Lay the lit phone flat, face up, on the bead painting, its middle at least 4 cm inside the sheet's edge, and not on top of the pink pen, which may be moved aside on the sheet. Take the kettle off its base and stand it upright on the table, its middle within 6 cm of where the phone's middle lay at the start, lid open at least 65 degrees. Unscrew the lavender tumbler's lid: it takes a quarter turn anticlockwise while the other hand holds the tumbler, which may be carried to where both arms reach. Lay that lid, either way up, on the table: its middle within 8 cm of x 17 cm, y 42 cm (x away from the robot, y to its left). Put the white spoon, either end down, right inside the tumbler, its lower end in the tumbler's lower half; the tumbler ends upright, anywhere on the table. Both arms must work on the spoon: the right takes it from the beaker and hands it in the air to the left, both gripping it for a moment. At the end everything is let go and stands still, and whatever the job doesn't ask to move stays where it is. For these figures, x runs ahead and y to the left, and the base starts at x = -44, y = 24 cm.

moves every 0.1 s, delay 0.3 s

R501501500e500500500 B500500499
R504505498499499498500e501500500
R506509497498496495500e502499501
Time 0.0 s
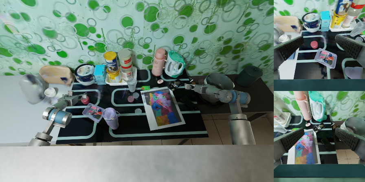C556 R599688398499570572600501501093e604636256 L398696386498566575600502502092e397639240 E500556

R508514497497494493500e503499502
R511518496496493491500e504499503
R513522494495492490500e505498504
R516525493495491489500e506498504
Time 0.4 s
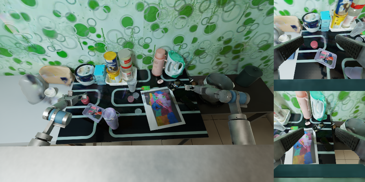C556 R600691397499571570600494507093e605636256 L398696386498566575600502502092e397639240 E500556

R518527491494489487500e507498504
R520529490493487486500e507497506
R522531489492486485500e507497506
R523532487492485485500e508497506
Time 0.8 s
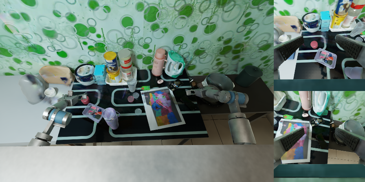C556 R604700395501576565596481521093e607636258 L398696386498566575600502502092e397639240 E500556

R525532485491484485500e508497506
R528532483490484485500e508496507
R528532481490483486500e509496506
R529532479490482486500e509496506
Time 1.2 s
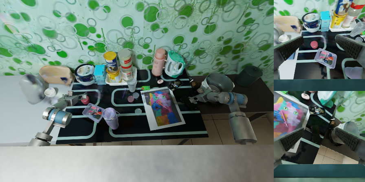C556 R613714390505582557581464545093e610634261 L398696386498566575600502502092e397639240 E500556

R531530478489482486500e509496506
R531529476489482487500e509496507
R531527475489482488500e509496505
R530525475489483489500e508496506
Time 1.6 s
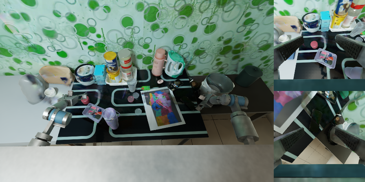C556 R624727382509588546556457571093e614633264 L398696386498566575600502502092e397639240 E500556

R530523475489483490500e508495506
R529521474489483491500e508496505
R528519474490484492500e508496504
R526517475490486493500e507496503
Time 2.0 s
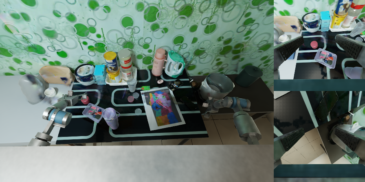C556 R637739372514593534525463590093e617631267 L398696386498566575600502502092e397639240 E500556

R524515475491487494500e507496504
R521512478492488495500e506497503
R519510479492490496500e505497503
R516508483494491497500e504497503
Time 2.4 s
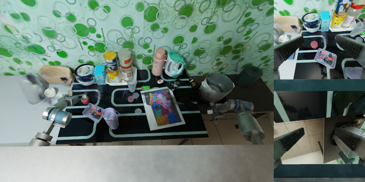C556 R648747362519595524498476597093e620629269 L398696386498566575600502502092e397639240 E500556

R513507486495493498500e503498502
R509505489496496499500e503498502
R505502494498498499500e502499500
R503501497e501500499
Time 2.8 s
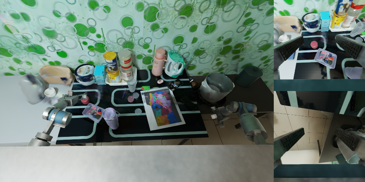C556 R655752353521596517480487597093e622628271 L398696386498566575600502502092e397639240 E500556

R502500498
R501500498
R501500498
hold
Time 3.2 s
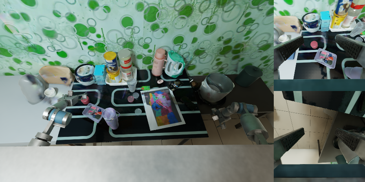C556 R657752352521596516478489597093e623628271 L398696386498566575600502502092e397639240 E500556

R501501498
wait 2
B504499505
B508498511
B512497516
B515497518
B516496520
B516496521
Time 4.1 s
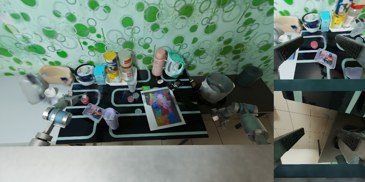C555 R654752353521596516477489597093e620628272 L395696384497566575600502503092e395639237 E500556

B516496521
B516496521
B516496521
B516496521
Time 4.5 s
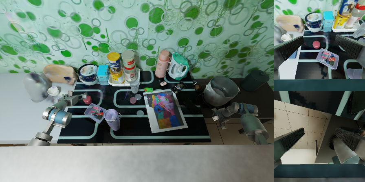C555 R655751351521596515478489597093e621627269 L396696382497566575600502502092e395638236 E500556

B516496521
B516496521
B516496521
B516496521
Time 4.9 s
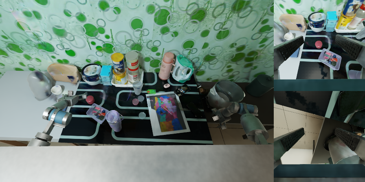C556 R655753350521596516476489597093e622628268 L396697379496566575600502504092e397639233 E500556

B516496521
B516496521
B516496521
B516496521
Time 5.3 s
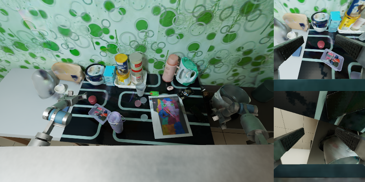C556 R654751354521596516476489597093e621626273 L395695383496566575600502504092e396637237 E500556

B516496521
B515496521
B515495521
B515495521
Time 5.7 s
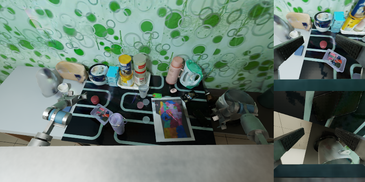C555 R656755353521596516476489596093e624630271 L396699380496566575600502504092e398641233 E500556

B516495521
B516496521
B516496521
B516496521
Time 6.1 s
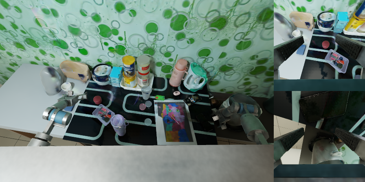C555 R652751351521596516477489597093e618627270 L393695382497566575600502503092e393638236 E500556

B516496520
B516496521
B516496521
B516496521
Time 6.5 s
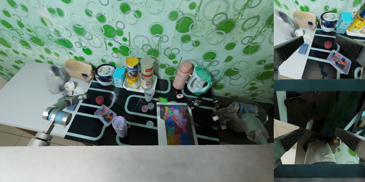C555 R655751355521596516477489597093e622626274 L395695385497566575600502503092e396637239 E500556

B516496521
B516496521
B516497521
B516497521
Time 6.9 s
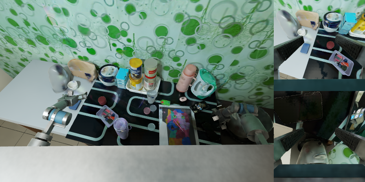C556 R657752347521596516477489597093e624627265 L398696377497566575600502503092e398638231 E500556

B516497521
B516497521
B516497521
B516497521
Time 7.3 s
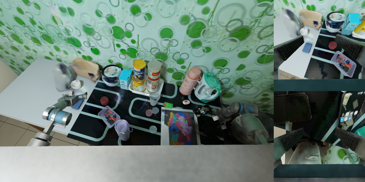C555 R656752352521596515478489597093e623627271 L398696384497566575600502502092e397638238 E500556

B516497521
B516497521
B516497521
B516497521
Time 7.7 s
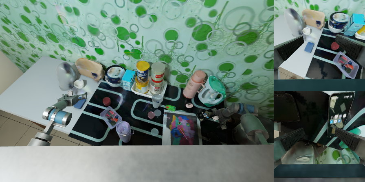C555 R657758349521596516477489597093e623633268 L398702381497566575600502503092e397644234 E500556

B516497521
B512498515
B508499509
B504500505
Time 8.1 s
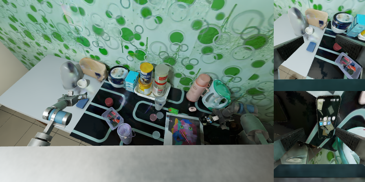C556 R658754348521596515478489597093e624629267 L399698382498566575600502502092e398640236 E500556

hold
hold
hold
hold
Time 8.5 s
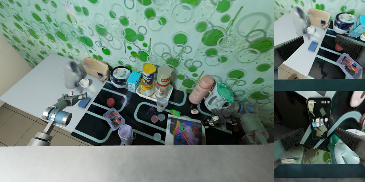C555 R655751349521596515478489597093e621627268 L397695382497566575600502502092e395638236 E500556

R500505501498499500500
R500509502496499499500
R499509505496500499500
R499508504497499500500
R499506505497499499500
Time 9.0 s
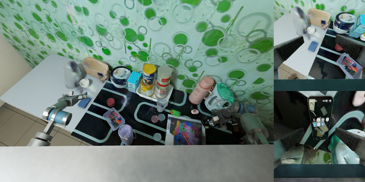C555 R657753349522597512478493597093e621624273 L397695383498566575600502502092e396638236 E500556

R500506504
R499505506498500500500
R499505504498500500500e496497518
R500505502e496497514
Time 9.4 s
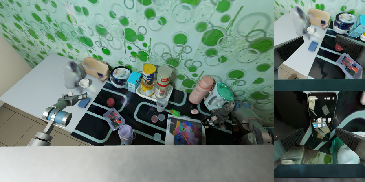C555 R657757350523597508477498597093e618619285 L397695382497566575600502502092e395638236 E500556

R499503501
R499505501 L500498500
R500505501 L500497500
R500505501
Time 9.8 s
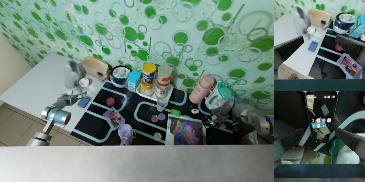C555 R655757353523597506477499597093e614615295 L394695385497566575600502502092e393639239 E500556

R500504500 L500498500
R500505500
R500505500 L500498500
R499505501
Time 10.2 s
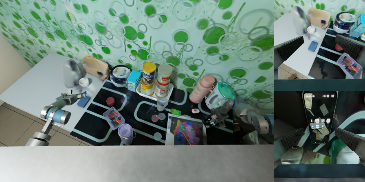C555 R658753349524597506478499597093e616610292 L398689382498566575600502502092e396635236 E500556

R499504501
R500504501
R500504500
R500505500
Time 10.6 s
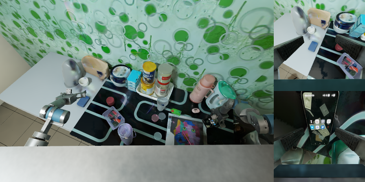C556 R657755351524597507477499597093e616613292 L396690381497566575600502503092e396637235 E500556

R500504500
R500503500
hold
hold
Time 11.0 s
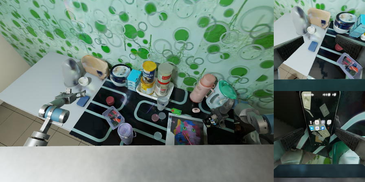C556 R657756351524597507477499597093e615613292 L396688381497566575600502503092e395637235 E500556

hold
hold
hold
hold
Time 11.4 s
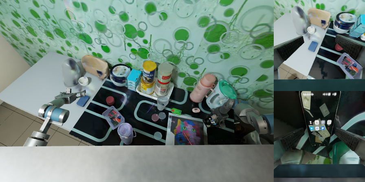C556 R657755351523597507477499597093e615613292 L396687381497566575600502503092e395637235 E500556

R500500500500500500493
R500500500500500500493
R500501500500500500486
R500500500500500500486
R500500500500500500486
R500500501500500500486
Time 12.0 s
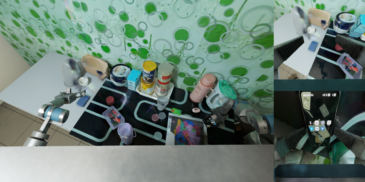C556 R657755351523597507477499597085e615613292 L396687381497566575600502503092e395637235 E500556

R500501500500500500493
R500501500500500500493
R500500500500500500493
hold
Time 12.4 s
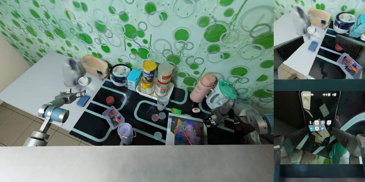C556 R657755351523597507477499597077e615613292 L396687381497566575600502503092e395637235 E500556

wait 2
Re500501499
R499500500e500503497
R497500500500502500490e501506493
R495499499500503500490e501509491
R494498498499503500490e502511487
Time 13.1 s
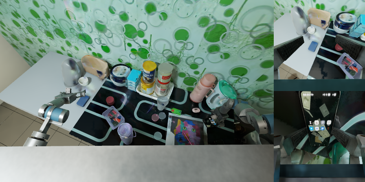C556 R657755351523597507477499597077e615613292 L396687381497566575600502503092e395637235 E500556

R492498496499504499490e501510487
R488496495499505499490e502512482
R485495491499504499490e502514478
R483493488499505498490e502516475
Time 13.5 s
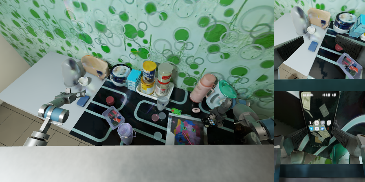C556 R654755350523597505482499598077e616617287 L396687381497566575600502503092e395637235 E500556

R482492484499506498490e503516474
R478491480499505498490e504515473
R476490476499505497490e504514472
R473489472499505496490e503513473
